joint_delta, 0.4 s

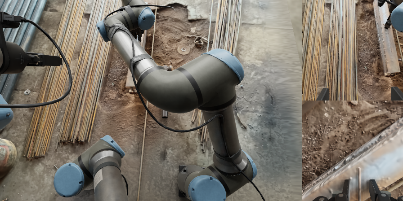R joints -55 -137 -58 -76 90 -20, 718 91 86, 0 0 -100, 82 -57 0, 32. L joints -46 -53 -111 -86 71 41, 374 303 419, 48 -2 -88, -1 -100 2, 88. Camera 137 -55 848, 29 5 -96, 8 -100 -2

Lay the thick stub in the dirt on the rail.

R488557491460505653499
